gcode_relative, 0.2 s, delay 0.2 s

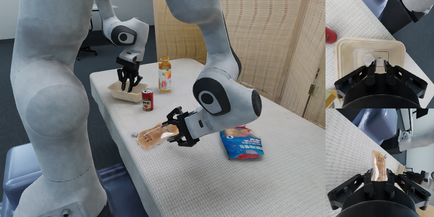R 324 -113 56, -41 69 -60, -16 59 79, 45. L 300 334 40, -27 4 -96, -69 69 22, 26. Camera 40 -707 526, 35 79 -50, 91 -40 0

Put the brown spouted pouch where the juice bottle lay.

T1 G91 G1 X3.2 Y-11.3 Z39.0 A0.0 B0.0 C0.1 S45.0
T2 G91 G1 X0.0 Y0.0 Z41.4
